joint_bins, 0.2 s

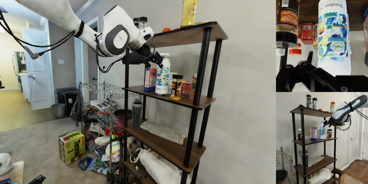R joints 0 -1 -4 -114 1 170 0, 739 -52 173, 82 -6 -58, 7 100 0, 88. Camera 217 -462 167, 67 71 -22, 73 -68 4

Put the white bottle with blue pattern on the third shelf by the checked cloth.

128 139 128 141 131 127 125 254
